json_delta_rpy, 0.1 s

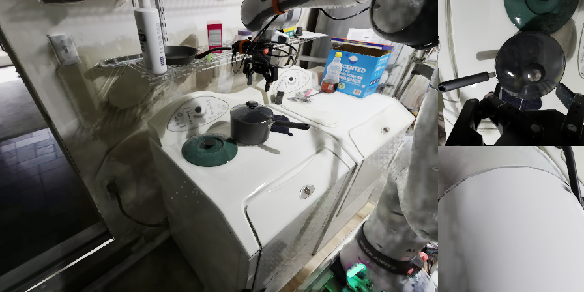R 592 -105 242, 0 1 -100, 99 11 0, 88. Camera 2 512 570, 66 -47 -59, -59 -81 -1

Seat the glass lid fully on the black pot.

{"arm": {"position": {"x": -0.3, "y": -0.2, "z": 0.1}}}
